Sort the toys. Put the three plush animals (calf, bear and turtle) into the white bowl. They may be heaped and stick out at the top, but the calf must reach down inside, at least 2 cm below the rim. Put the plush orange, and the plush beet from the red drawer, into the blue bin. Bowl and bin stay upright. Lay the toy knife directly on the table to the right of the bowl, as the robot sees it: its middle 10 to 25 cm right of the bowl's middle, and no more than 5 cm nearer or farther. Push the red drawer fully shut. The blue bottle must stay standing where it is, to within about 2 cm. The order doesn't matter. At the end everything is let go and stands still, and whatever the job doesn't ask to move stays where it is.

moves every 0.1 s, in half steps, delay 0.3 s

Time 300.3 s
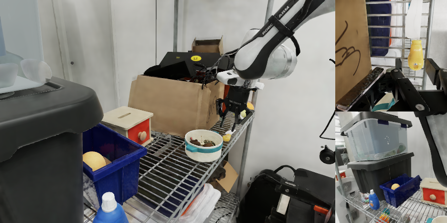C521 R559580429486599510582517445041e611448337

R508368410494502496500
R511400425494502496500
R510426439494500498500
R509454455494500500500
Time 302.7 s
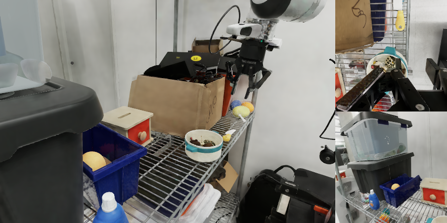C521 R560546414489599508582514445041e614422317

R498502504
R498502504
R498502504
R498502504
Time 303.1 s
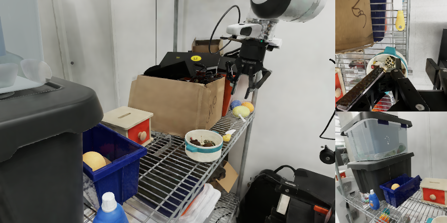C521 R560546414489599508582514445041e614422317

R498502504
R498502504
R498502504
R498500504
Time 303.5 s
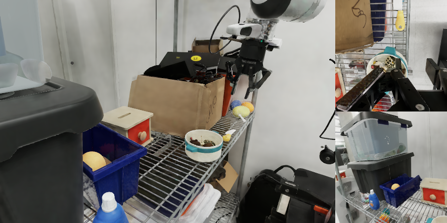C521 R560546414489599508582514445041e614422317

done
